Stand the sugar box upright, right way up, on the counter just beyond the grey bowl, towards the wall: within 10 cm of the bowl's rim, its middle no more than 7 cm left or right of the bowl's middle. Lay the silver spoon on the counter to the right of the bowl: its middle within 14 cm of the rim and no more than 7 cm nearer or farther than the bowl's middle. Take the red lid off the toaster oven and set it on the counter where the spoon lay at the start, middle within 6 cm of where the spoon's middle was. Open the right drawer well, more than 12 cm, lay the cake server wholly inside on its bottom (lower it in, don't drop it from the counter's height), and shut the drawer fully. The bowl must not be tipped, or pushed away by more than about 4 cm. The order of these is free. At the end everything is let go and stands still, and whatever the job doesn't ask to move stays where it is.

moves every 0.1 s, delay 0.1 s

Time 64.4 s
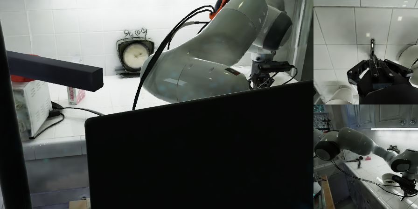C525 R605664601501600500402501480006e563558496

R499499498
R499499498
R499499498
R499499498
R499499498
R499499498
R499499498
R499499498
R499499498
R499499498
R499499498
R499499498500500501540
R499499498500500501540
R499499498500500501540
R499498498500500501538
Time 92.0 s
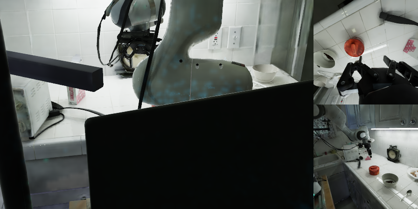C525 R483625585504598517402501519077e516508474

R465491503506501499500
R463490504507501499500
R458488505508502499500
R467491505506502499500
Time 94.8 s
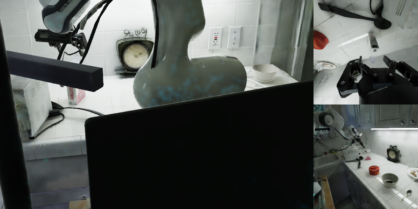C525 R416613592507588546402499518077e491519482

R485508512
R485508512
R488507511
R491507510
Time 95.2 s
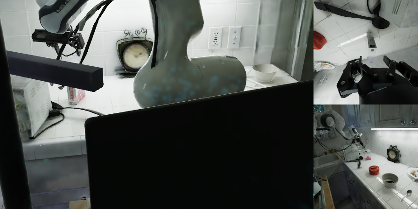C525 R413613593507588546402498519077e490521483

R494507508
R495506507
R496506507
R495505506
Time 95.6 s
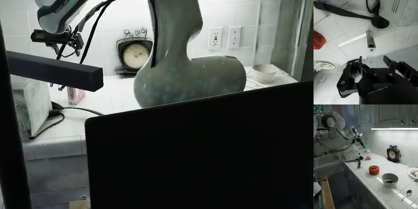C525 R412614594508588546402499519077e489523484

R496503505
R497501504
R499499502
R501498501
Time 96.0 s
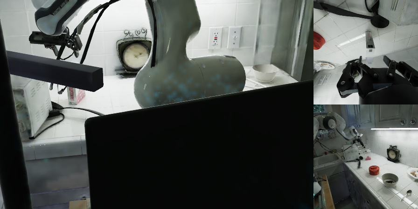C525 R411615596509588546402500520077e487525485

R502498499
R502499498
R501500498
R501500498
R501500498
R501500498
R501500498
R501500498
R501500498
R501500498
R501500498
R501500498
R501499498
R501499498
R501498499
R501498499
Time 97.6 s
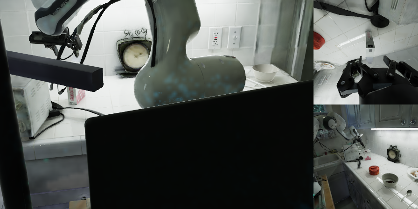C525 R411615596510588546402500520077e487525485

hold
hold
hold
hold
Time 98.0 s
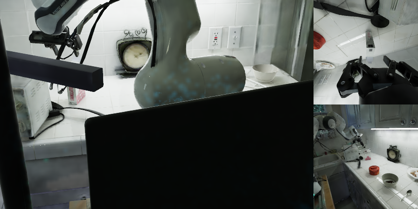C525 R411615595510588546402500520077e487525485

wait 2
R502514507
R503525513500499500500
R502533517
R499535520
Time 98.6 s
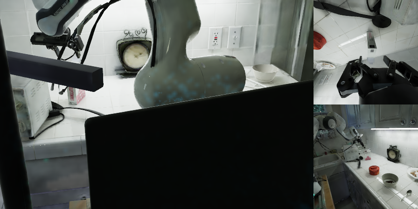C525 R413617596511588545402501521077e487525485

R496533521
R494527521501498502500
R492521520501498502500
R491516519502498502500
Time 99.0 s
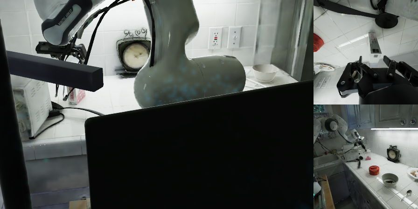C525 R415626598511589545402502520077e486529488

R491513518502498502500
R491512517502498502500
R491512517502498501500
R492513517
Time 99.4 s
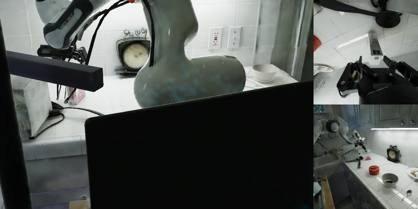C525 R415629600511589545402502520077e486531490

R492512516
R491510515501498502500
R491507513501498502500
R491505512501498502500
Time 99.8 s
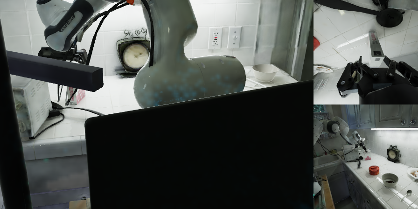C525 R415631601511589545402502520077e485533491

R491504511501498501500
R491504511
R492505510
R494504507
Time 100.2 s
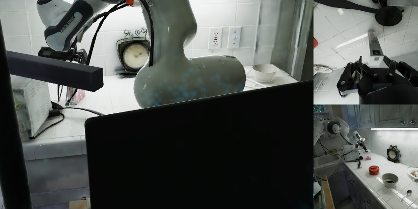C525 R415631603510589545402501520077e485534492

R495503504
R497500501
R498498499
R500498498
